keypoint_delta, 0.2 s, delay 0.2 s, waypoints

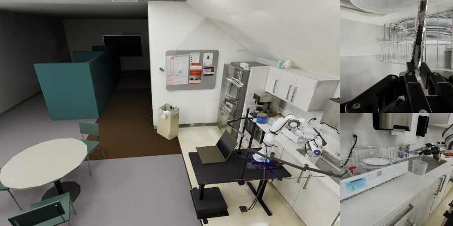R 1920 1392 1931, 58 28 76, -79 -1 61, 17. Camera 1689, 0 43 90, 100 0 0

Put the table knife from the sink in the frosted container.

R496530501488498510514499490
